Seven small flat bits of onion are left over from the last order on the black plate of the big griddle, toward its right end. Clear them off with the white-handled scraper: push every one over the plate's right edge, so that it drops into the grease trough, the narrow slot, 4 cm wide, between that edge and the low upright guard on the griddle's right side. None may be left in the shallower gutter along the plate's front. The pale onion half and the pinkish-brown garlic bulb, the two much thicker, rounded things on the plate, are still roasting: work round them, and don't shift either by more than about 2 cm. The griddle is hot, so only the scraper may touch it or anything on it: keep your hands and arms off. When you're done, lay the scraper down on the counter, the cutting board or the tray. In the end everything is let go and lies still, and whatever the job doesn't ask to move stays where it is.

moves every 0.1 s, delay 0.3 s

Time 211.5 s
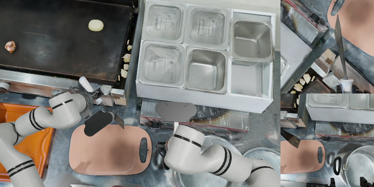C566 R522731311501597525600500495053e564675277 L460760365511587547419536453026e406712315

L500516491497496497490
L500516491497496496490
L499516492497496496490
L499511495497497498490
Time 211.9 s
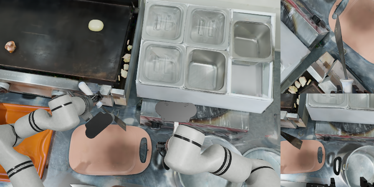C566 R522731311501597525600500495053e564675277 L460765362513588545424538448026e404715314

L500510495497497498490
L500513494497496497490
L499516492497496496490
L499515492497495496490
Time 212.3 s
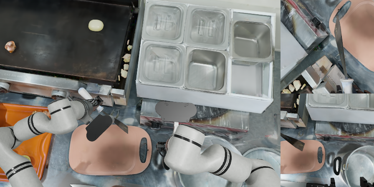C566 R522731311501597525600500495053e564675277 L460769360514589543428539443026e402718314

L499515492497495496490
L500515493498496496490
L499515493498495496490
L500515493497495496490
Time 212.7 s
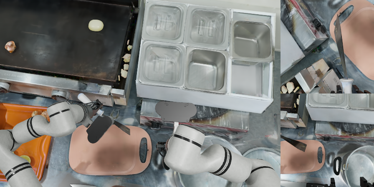C566 R522731311501597525600500495053e564675277 L460775357517590541435541436026e400722312

L500516493497496496490
L500516493497495496490
L499516493497495496490
L500514494498496496490
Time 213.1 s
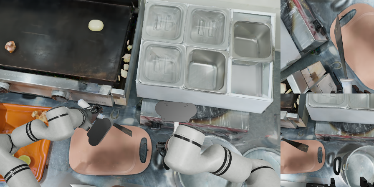C566 R522731311501597525600500495053e564675277 L460780355519590539441543431026e397726311

L500515494498495496490e497517495
L500515494498495496490e498518495
L499516492497495496490
L499516493497495496490
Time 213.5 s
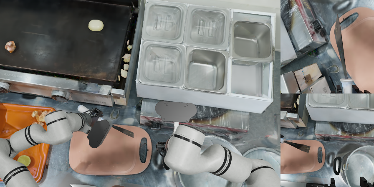C566 R522731311501597525600500495053e564675277 L460786353522590538449544426026e395732308

L501515493498495496490
L500515493498495496490
L500516493497496497490
L499517494497495497490
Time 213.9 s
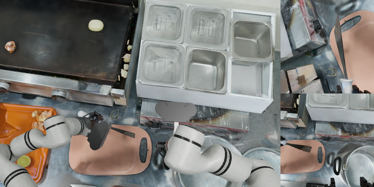C566 R522731311501597525600500495053e564675277 L460791351524589538458545421026e393738306

L501517493498495496490
L500517492498496496490
L500517493498496496490
L500517493498495496490
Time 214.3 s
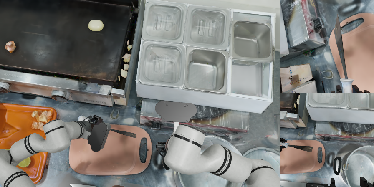C566 R522731311501597525600500495053e564675277 L460796349526589537464545418026e392742303

L500512494498497497490
L500512495498497498490
L501514495498496497490
L501517493498496497490
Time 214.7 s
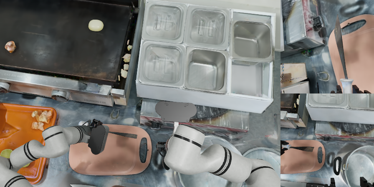C566 R522731311501597525600500495053e564675277 L460802347529588537472545415026e390748298

L501517493498496496490
L501517494499496496490
L500517494498496497490
L501517493498496497490
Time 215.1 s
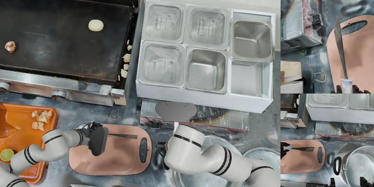C566 R522731311501597525600500495053e564675277 L460807346530588538478545413026e390752295

L501511495499497498490e502513489
L501511495499497498490
L501512497499497498490
L500514496498498498490
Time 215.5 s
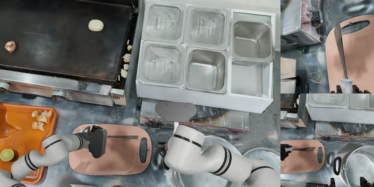C566 R522731311501597525600500495053e564675277 L460813345532587538485545412026e389757289

L500513495498498498490
L500512496499498498490
L501512496499498498490
L501511496
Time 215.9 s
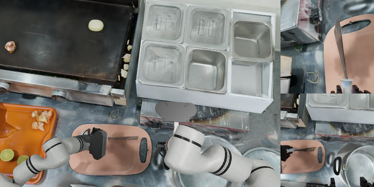C566 R522731311501597525600500495053e564675277 L460816344533586539489544411026e390761286

L501509496499499499490
L501508496499498499490
L500508497
L501507497
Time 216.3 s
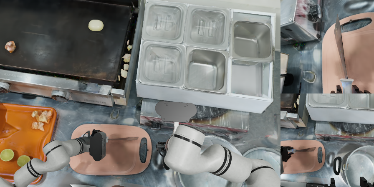C566 R522731311501597525600500495053e564675277 L460820344534586539492544411026e390763283

L501507497
L501507497
L501507497499500499490
L501506497
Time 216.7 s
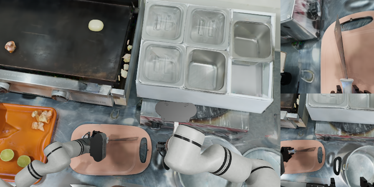C566 R522731311501597525600500495053e564675277 L460822344534585540494544411026e391765281

L500507497
L500507497
L501507497499499499490
L501507497
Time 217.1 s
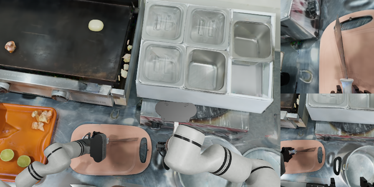C566 R522731311501597525600500495053e564675277 L460824343534585540494544410026e391766280

L501507497
L501505497
L501503497
L501502497
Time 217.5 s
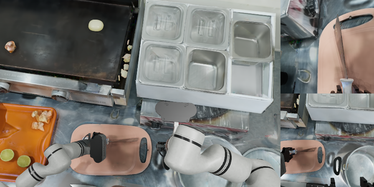C566 R522731311501597525600500495053e564675277 L460826343534585540495544410026e391767279

L501502497
L501502497
L501502497
L500502498
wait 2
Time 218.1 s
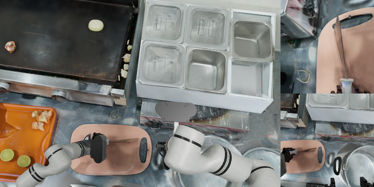C566 R522731311501597525600500495053e564675277 L461827343535585540495544410026e391767278

L501500500500500500528
L500500500500500500528
L500500500500500500524
L499501499500500500507
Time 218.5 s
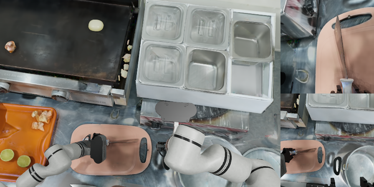C566 R522731311501597525600500495053e564675277 L461827343535585539495543410028e391767278

L499502498
L499502497
L499502497
L498493493
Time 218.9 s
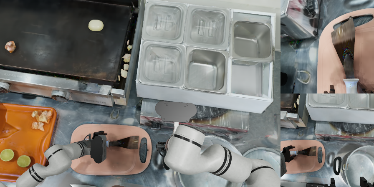C566 R522731311501597525600500495053e564675277 L461827343535584540495545411051e391767278

L498483489
L497471493
L496466496
L493457499
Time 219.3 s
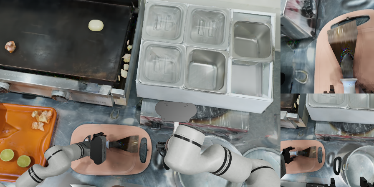C566 R522731311501597525600500495053e564675277 L461825341535585539495543410052e390766278

L491450499
L490446500
L490446499e492467520
L494467501e497482513
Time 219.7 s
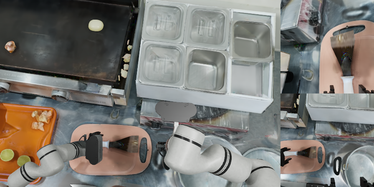C566 R522731311501597525600500495053e564675277 L458808338535585539496543410052e386758283

L499489502
L501498501
L501498501
L501498501
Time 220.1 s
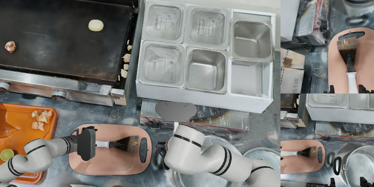C566 R522731311501597525600500495053e564675277 L455795338535585539495543410052e384749288

L501498501
L501498501
hold
hold
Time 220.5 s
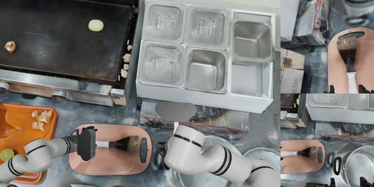C566 R522731311501597525600500495053e564675277 L455795338535585539495543410052e384749288

hold
hold
hold
hold
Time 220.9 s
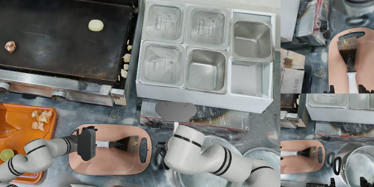C566 R522731311501597525600500495053e564675277 L455795338535585539495544410052e384749288

hold
hold
hold
hold
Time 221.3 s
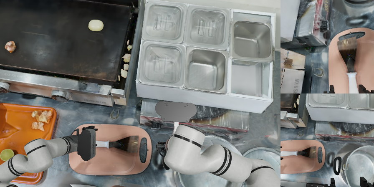C566 R522731311501597525600500495053e564675277 L455795338535585539495544410052e384749288

done
